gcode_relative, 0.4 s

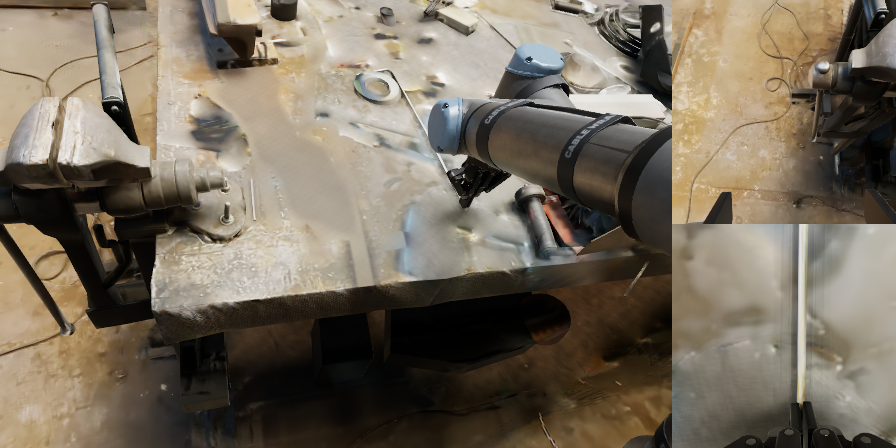R 525 -526 23, -7 1 -100, -4 -100 -1, 5. L 374 379 375, 48 1 -88, 2 -100 0, 88. Camera 75 -2 712, 52 -29 -80, -30 -94 15

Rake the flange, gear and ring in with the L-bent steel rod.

T1 G91 G1 X-23.7 Y-1.3 Z0.7 A0.0 B0.0 C0.0 S0.1
